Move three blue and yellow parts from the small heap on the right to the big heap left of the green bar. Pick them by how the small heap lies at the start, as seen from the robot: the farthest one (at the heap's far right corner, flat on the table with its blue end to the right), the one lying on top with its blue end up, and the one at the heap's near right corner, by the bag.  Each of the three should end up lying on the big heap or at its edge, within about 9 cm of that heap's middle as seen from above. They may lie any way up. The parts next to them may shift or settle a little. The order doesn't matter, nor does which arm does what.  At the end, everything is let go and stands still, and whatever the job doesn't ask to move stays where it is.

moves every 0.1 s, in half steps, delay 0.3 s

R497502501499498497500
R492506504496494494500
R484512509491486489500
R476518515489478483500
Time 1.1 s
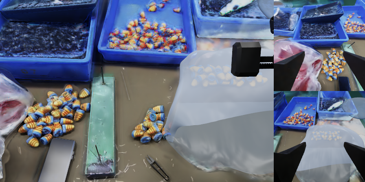C552 R565582345500565576600498501087 L411581342501564577600501498086

R466524518484470478500
R459530520482462473500
R453534520479456468500
R445542519477450467500
R439546519476444464500
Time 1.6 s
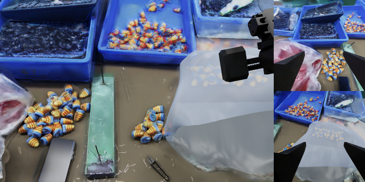C552 R559586348497573569597485520087 L411581342501564577600501498086

R433552515476440464500
R429556510474434464500
R428558505474432464500
R428560501476430466500
R429560497477428469500
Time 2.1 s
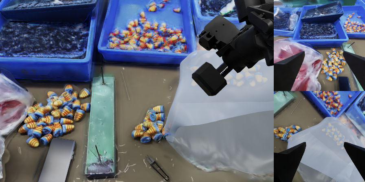C552 R544598352491587549568470567087 L411581342501564577600501498086

R430562493476428471500
R433562486476430473500
R436558483479434476500
R441556480480436478500
R450552479479440482500
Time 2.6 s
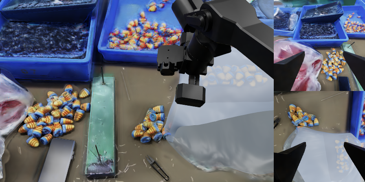C552 R526613351493597522507478597087 L411581342501564577600501498086

R458546480482448485500
R465538480485456489500
R472530482489464490500
R479522488490474492500
R487512494495486496500
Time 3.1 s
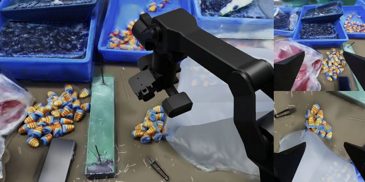C552 R513626345502600503455498589087 L411581342501564577600501498086

R497504497
hold
hold
hold
hold
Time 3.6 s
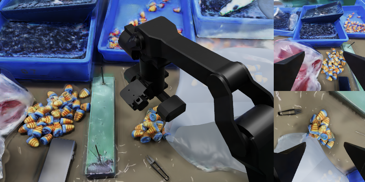C552 R509631343506600497442506581087 L411581342501564577600501498086

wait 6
R501510503500500500495
R501518503500500500495
R500522500500498500490
R500522500500498500495
R500522500500500500490
R500522500500500500490
R500524500498500499490
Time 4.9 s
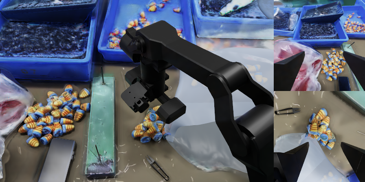C552 R509634343506600498442505581072 L411581342501564577600501498086

R499524502500498500490
R500524500500500500490
R500524500500500500494
R499518497498500499492
R500514500500500500495
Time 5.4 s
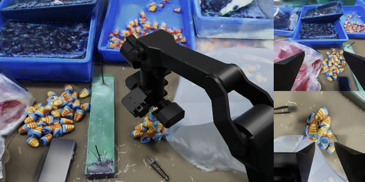C552 R509639343506600498441506581045 L411581342501564577600501498086

R500508500500500500490
R500504500500500500490
R498500499500500500490
R500500500500500500490
R498500499500500500490
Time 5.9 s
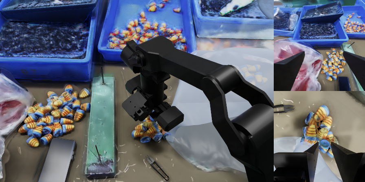C552 R509642343506600498441506581025 L411581342501564577600501498086

R500500500500500500490
R500500500500500500495
R500500500500500500495
R497488501500498500495
R499476502500500500505
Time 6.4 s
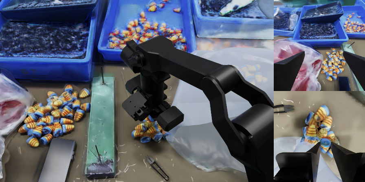C552 R509642343506600498441506581020 L411581342501564577600501498086

R485452499501512511500
R475434498500526519500
R446424497500532525500
R427428498500532525500
R448458497499518515500
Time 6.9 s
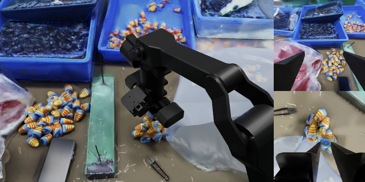C552 R508636343503600498445503583020 L411581342501564577600501498086

R484488499499508504500
R502506501
R502504501
hold
hold
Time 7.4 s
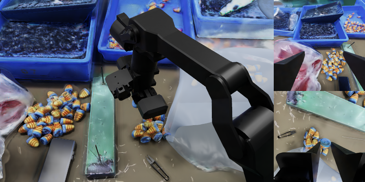C552 R497625343490599499461497592020 L411581342501564577600501498086

R496502501
R486504504503504503500
R476504509507512504500
R465510511508520507500
R451508515509524510500
R440510515510528514500
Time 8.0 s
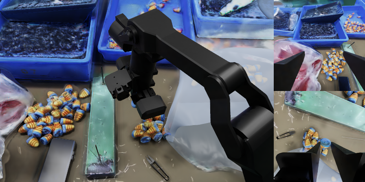C552 R496626344489599500463496593020 L411581342501564577600501498086

R432510515511532517500
R423508514510534520500
R418508510509536524500
R413506506507538528500
R410502503507538530500
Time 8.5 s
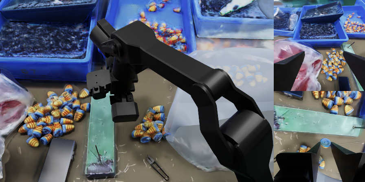C552 R481628347480597512486485598020 L411581342501564577600501498086

R411500499504538531500
R415496496501536534500
R417494491499534535500
R420492487497530535500
R425492483495526532500
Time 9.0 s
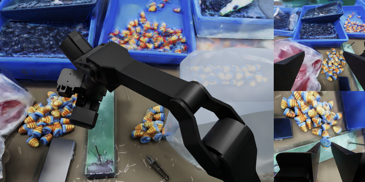C552 R459630348464589528522479595020 L411581342501564577600501498086

R434492484494524530500
R444492483493520527500
R456492487492516523500
R470494490494510517500
R483496494497506509500
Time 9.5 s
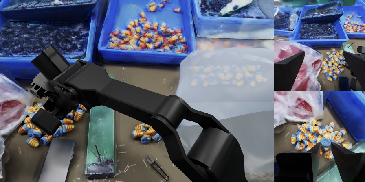C552 R440628344449578536549492587020 L411581342501564577600501498086

R494500500
hold
hold
hold
hold
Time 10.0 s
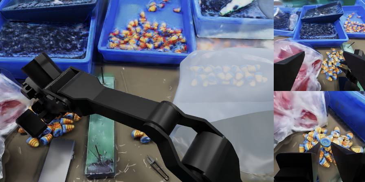C552 R435628342444574537555500583020 L411581342501564577600501498086

R501496503
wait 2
R495510502
R488522504
R485524507
R487526508
R492518506
R497514501
R499510497
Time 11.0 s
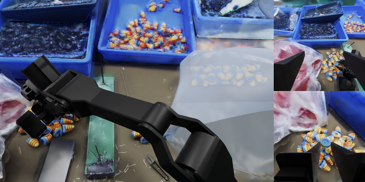C552 R433631343444574538556500583020 L411581342501564577600501498086

R500506500
R500502500500500500517
R500502500500500500517
R499502497500498500511
hold
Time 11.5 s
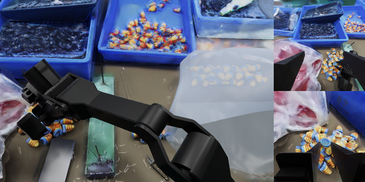C552 R432634344444574538556500583023 L411581342501564577600501498086

hold
hold
hold
hold
R506482500
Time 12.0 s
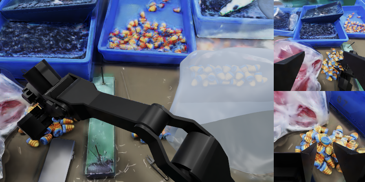C552 R432634344444574538556500583036 L411581342501564577600501498086

R514468503
R540446507498498493500
R560432510496496486500
R542454506498496489500
R513482500
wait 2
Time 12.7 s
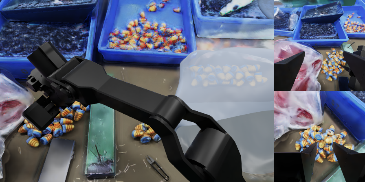C552 R440624345447577536554498584036 L411581342501564577600501498086

hold
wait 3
R512506508501500496500
R542514520503498486500
R584532539503496472500
R625542549502492458500
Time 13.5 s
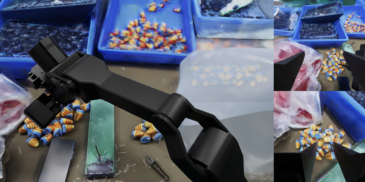C552 R441623345448578535553497585036 L411581342501564577600501498086

R656548551498488449500
R674548542491484444500
R685542529487482445500
R680534512482480447500
R665524499478478454500
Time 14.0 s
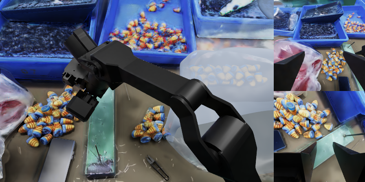C552 R468631355471591531544483588036 L411581342501564577600501498086

R641516489476480464500
R608508486479484474500
R565504488486490485500
R525500494496496494500
R503500497
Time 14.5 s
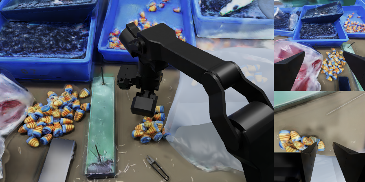C552 R509637356503599512521487597036 L411581342501564577600501498086

hold
hold
hold
hold
R504510501500506500500
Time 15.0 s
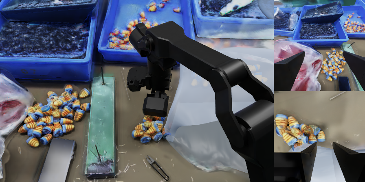C552 R514637355507599509517490598036 L411581342501564577600501498086

R508522503500512500500
R509530503500516500500
R509530503500516500500
R506526502498512499500
R504526501
R501528503
R500520500
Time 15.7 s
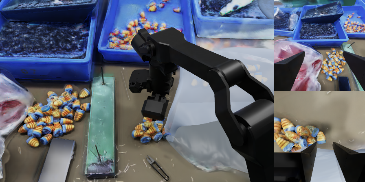C552 R515642356508599508528490596036 L411581342501564577600501498086

R502516501
R499512502
R503516503
R501516503
R501512503
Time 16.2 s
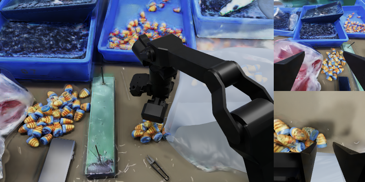C552 R516647356508599508529490595036 L411581342501564577600501498086

R501508504
R501506503500500500495
R502502501500500500495
R500502500500500500490
R501504498500500500490
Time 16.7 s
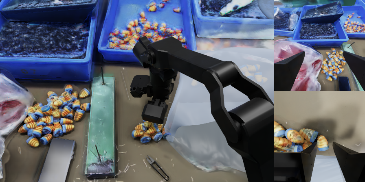C552 R516649357508599508530490595034 L411581342501564577600501498086

R500500500501500498490
R500500500500500500490
R500500500500500500490
R502502501500500500490
R498502499500500500495
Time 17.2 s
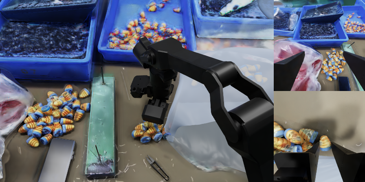C552 R516650357509599508530490595023 L411581342501564577600501498086

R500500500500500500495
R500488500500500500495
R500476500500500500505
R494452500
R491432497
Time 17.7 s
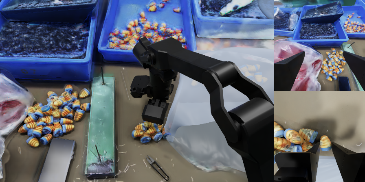C552 R516650357509599508529490595022 L411581342501564577600501498086

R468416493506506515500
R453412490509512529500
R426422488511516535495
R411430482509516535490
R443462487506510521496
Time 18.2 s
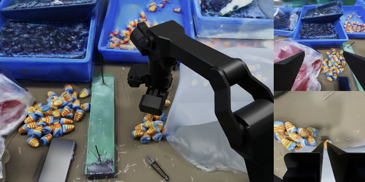C552 R513635356504599509532490594014 L411581342501564577600501498086

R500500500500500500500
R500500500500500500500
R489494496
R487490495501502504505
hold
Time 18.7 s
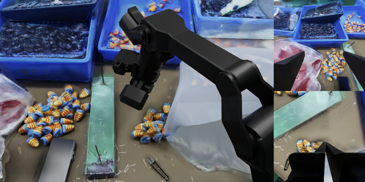C552 R501626354488598515541491591000 L411581342501564577600501498086

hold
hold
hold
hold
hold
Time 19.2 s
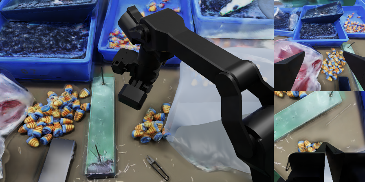C552 R499625354486598515543492590000 L411581342501564577600501498086

R510504501498496493540
R523512501495492484540
R529512501493490478535
R521510501494492485513
R521510501496492486500
R520514503495492484500
R527518503494492481500
R523516501495492484500
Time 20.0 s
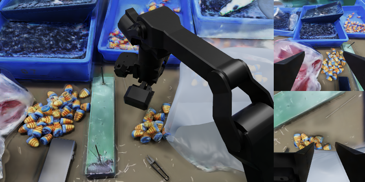C552 R504627354497599511535491593046 L411581342501564577600501498086

R520514503496494486500
R518514502496494488500
R517514499496494488500
R515514499496494488500
R514510503497496490500
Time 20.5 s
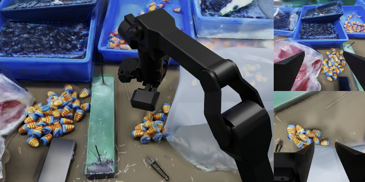C552 R509631354510599506528491596046 L411581342501564577600501498086

R512510502497494490500
R508506501498496493500
R508506501
R508508501499498496500
R510508501498498493500
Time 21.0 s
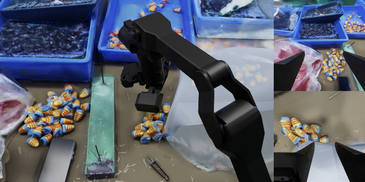C552 R513633354519598504522492597046 L411581342501564577600501498086

R508506501498496493500
R508506501498498495500
R506506500499496496500
R506506500499498496500
R506506500498498495500
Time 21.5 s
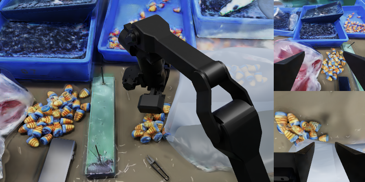C552 R515635355523597503520492598046 L411581342501564577600501498086

R506506502498498495500
R508506501498498495500
R508506501499498496500
R506506500499496496500
R506506500498496495500
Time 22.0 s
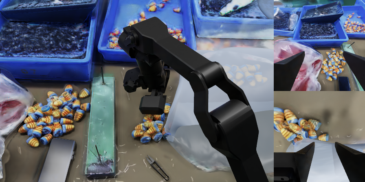C552 R516637355527596502518493598046 L411581342501564577600501498086

R504504499
hold
hold
hold
hold
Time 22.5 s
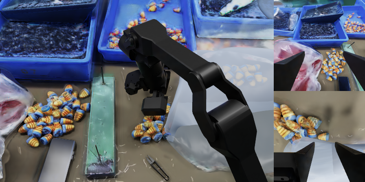C552 R518638355530595501515494599046 L411581342501564577600501498086

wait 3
R503510503497496497500
R508522507495492496500
R511530506491490495500
R513528506491492495500
R509526505494496498500
R506528502
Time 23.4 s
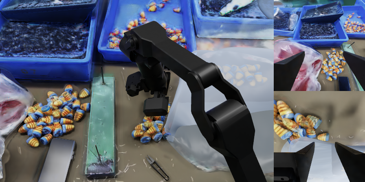C552 R519641355532595500512496599046 L411581342501564577600501498086

R505522498
R504518499
R504518501
R504518501
R504514501
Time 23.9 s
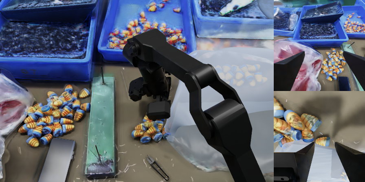C552 R521647356533594498509499600046 L411581342501564577600501498086

R502506501
R503506499
R501504498500500500495
R500500500500500500495
R500500500500500500490
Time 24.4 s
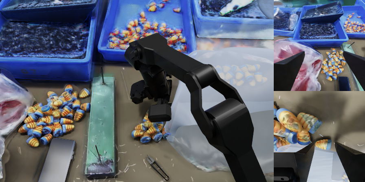C552 R522650356533595498509499600046 L411581342501564577600501498086

R500500500500500500495
R502502501500500500490
R500500500500500500495
R500500500500500500495
R499490502500500500490
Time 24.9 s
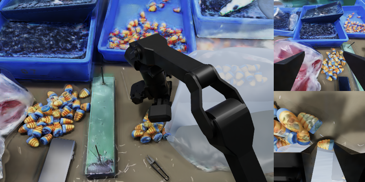C552 R522650356532595498509499600034 L411581342501564577600501498086

R500478500500500500495
R494450500504500501495
R490432499506500502495
R480434497508502509505
R474448495509506516500
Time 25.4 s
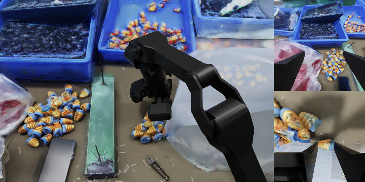C552 R521647356532595498509499600032 L411581342501564577600501498086

R472458497510510520500
R470456496510510520500
R463460496508508520500
R454464493508508520500
R452466492508510520500
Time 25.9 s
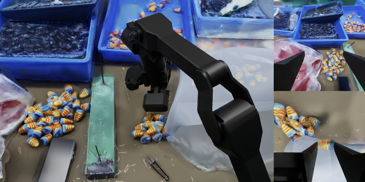C552 R516633355523597503514493599032 L411581342501564577600501498086

R450468491508510520500
R472480497504504512500
R490492499
hold
hold
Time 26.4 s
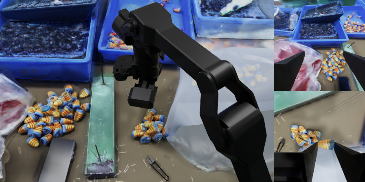C552 R505626354508599509523490597032 L411581342501564577600501498086

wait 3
R494502500502502501500
R469510504506506506500
R439518507512512515500
R410528505516516522500
R385530503517518531500
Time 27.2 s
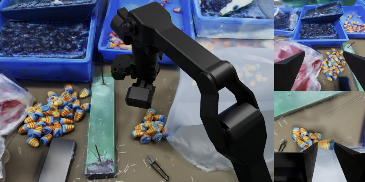C552 R504626354506599510524489597032 L411581342501564577600501498086

R370530496516522535500
R363530485512522540500
R362526476509520543500
R370522466505518542500
R383512464504516539500
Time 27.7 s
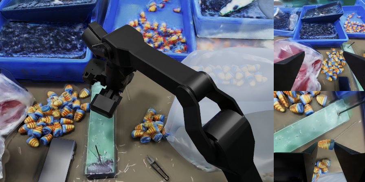C552 R478633354487596524542483589032 L411581342501564577600501498086

R403510463501514534500
R427508467497508527500
R456506479497506516500
R484502492498502506500
hold
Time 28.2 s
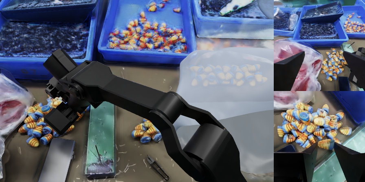C552 R449637346461586532558496581032 L411581342501564577600501498086

hold
hold
hold
hold
hold
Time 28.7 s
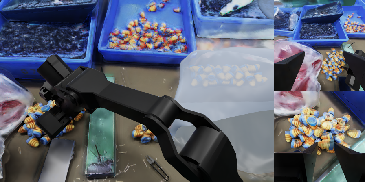C552 R445638344458585531559500580032 L411581342501564577600501498086

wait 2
R497512503
R494524506
R490528509
R494518506
R497510503
R500510500
R500510500
R500506500
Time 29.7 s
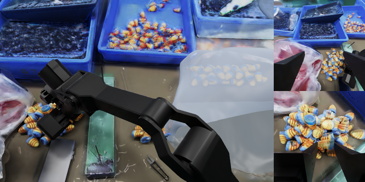C552 R444643345458585531559500580032 L411581342501564577600501498086

R500502500502500501515
R500500500502500501515
R502500501500500500509
hold
R498496499
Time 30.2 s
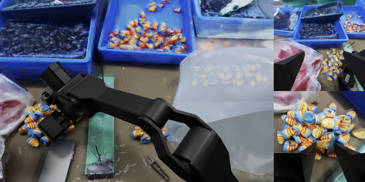C552 R444645345457585532560500580043 L411581342501564577600501498086

hold
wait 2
R508482501
R515468499
R538446494498496493500
R560436491496492488500
